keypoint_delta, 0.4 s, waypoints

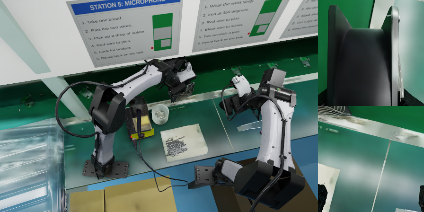R 301 625 360, -24 84 48, 90 1 44, 94. L 107 693 476, 47 85 22, 39 2 -92, 41. Camera 824, 0 88 48, 100 0 0

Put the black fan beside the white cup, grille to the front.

R500500500496501497504500502 L509516460487505473510508467
